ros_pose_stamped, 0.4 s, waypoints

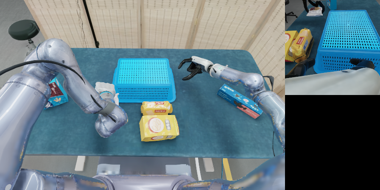R 539 -176 133, -15 86 -50, 99 14 -6, 73, tips -7 85 130, -16 145 142, -21 81 86, -34 82 69, -52 82 66. L 385 172 86, -4 6 -100, 99 16 -3, 65, tips -6 84 129, 8 138 145, 16 75 90, 28 82 72, 46 81 66. Camera -4 -2 704, 58 2 -82, 4 -100 0
right_pose: {position: {x: 0.5392, y: -0.1761, z: 0.1328}, orientation: {x: -0.578, y: -0.643, z: -0.310, w: 0.395}}
right_gripper: {position: 0.0730}
right_thumb: {thumb_x: -0.0073, thumb_y: 0.0847, thumb_z: 0.1296}
right_index: {index_x: -0.0160, index_y: 0.1446, index_z: 0.1421}
right_middle: {middle_x: -0.0214, middle_y: 0.0806, middle_z: 0.0857}
right_ring: {ring_x: -0.0336, ring_y: 0.0825, ring_z: 0.0686}
right_little: {little_x: -0.0518, little_y: 0.0819, little_z: 0.0662}
left_pose: {position: {x: 0.3849, y: 0.1724, z: 0.0859}, orientation: {x: -0.649, y: -0.760, z: -0.009, w: 0.037}}
left_gripper: {position: 0.0645}
left_thumb: {thumb_x: -0.0057, thumb_y: 0.0837, thumb_z: 0.1294}
left_index: {index_x: 0.0081, index_y: 0.1375, index_z: 0.1451}
left_middle: {middle_x: 0.0160, middle_y: 0.0752, middle_z: 0.0901}
left_ring: {ring_x: 0.0281, ring_y: 0.0824, ring_z: 0.0721}
left_little: {little_x: 0.0455, little_y: 0.0806, little_z: 0.0664}

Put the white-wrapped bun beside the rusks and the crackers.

right_pose: {position: {x: 0.5390, y: -0.1761, z: 0.1326}, orientation: {x: -0.579, y: -0.643, z: -0.310, w: 0.395}}
right_gripper: {position: 0.0802}
right_thumb: {thumb_x: -0.0072, thumb_y: 0.0851, thumb_z: 0.1293}
right_index: {index_x: -0.0161, index_y: 0.1440, index_z: 0.1421}
left_pose: {position: {x: 0.3548, y: 0.1167, z: 0.0663}, orientation: {x: -0.677, y: -0.735, z: -0.012, w: 0.033}}
left_gripper: {position: 0.0607}
left_thumb: {thumb_x: -0.0056, thumb_y: 0.0829, thumb_z: 0.1301}
left_index: {index_x: 0.0081, index_y: 0.1376, index_z: 0.1451}
